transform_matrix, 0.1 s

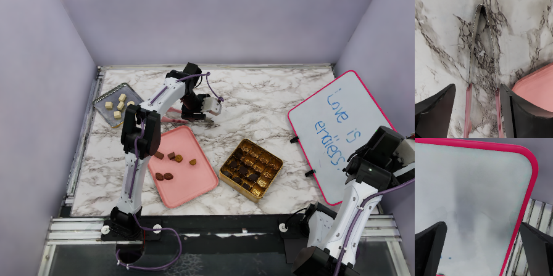R 138 -490 219, 28 -82 -50, -95 -32 0, 88. L 451 92 55, 6 -37 -93, -97 21 -15, 53. Camera -176 45 953, 50 0 -87, -1 -100 0
right matrix: 0.158 -0.948 0.277 0.138 -0.472 -0.319 -0.822 -0.490 0.867 -0.001 -0.498 0.219; gripper: 0.088
left matrix: -0.252 -0.966 0.060 0.451 -0.904 0.213 -0.369 0.092 0.344 -0.148 -0.927 0.055; gripper: 0.053

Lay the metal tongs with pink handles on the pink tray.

right matrix: 0.157 -0.948 0.278 0.138 -0.472 -0.320 -0.822 -0.490 0.868 -0.002 -0.497 0.219
left matrix: -0.233 -0.972 0.032 0.448 -0.913 0.207 -0.352 0.094 0.335 -0.111 -0.936 0.026; gripper: 0.054
